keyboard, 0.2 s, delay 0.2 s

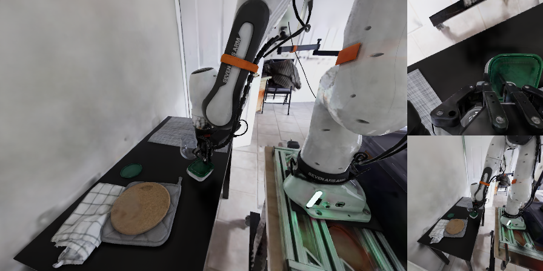R -2 424 472, 2 100 0, -66 1 -75, 14. Camera 479, -2 54 84, 100 4 0

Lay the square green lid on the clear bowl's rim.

> x14
